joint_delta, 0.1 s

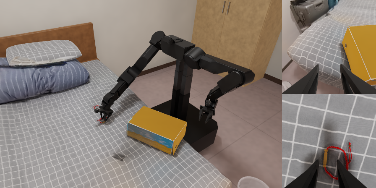R joints -51 -1 46 -34 -37 -14 57, 626 -66 24, 34 6 -94, 19 -98 1, 33. L joints -25 -95 -60 129 120 34 81, 153 472 173, 85 37 -38, 39 -92 -2, 39. Camera 1067 1112 1097, -46 -69 -56, -83 55 0

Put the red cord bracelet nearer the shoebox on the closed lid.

R489491496511495501499501 L500500500500500500500501
